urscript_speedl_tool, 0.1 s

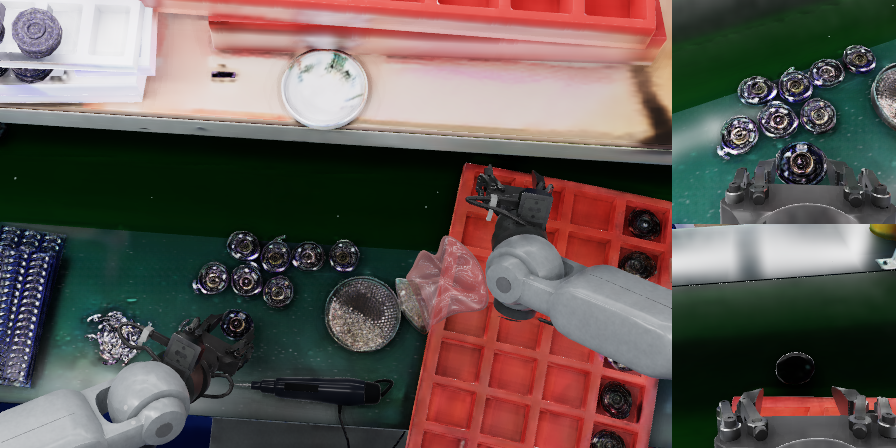R 280 1256 460, 11 69 71, 99 0 -15, 69. L -152 1267 214, 26 82 51, 89 0 -45, 51. Camera 1324, 0 96 28, 100 0 0

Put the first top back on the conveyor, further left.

speedl(in_tool([0.000, 0.000, 0.000, 0.00, 0.00, 0.00]), a=5) # right
rq_move(56) # right
speedl(in_tool([0.072, -0.274, 0.033, 0.16, 0.06, -0.16]), a=5) # left
rq_move(226) # left
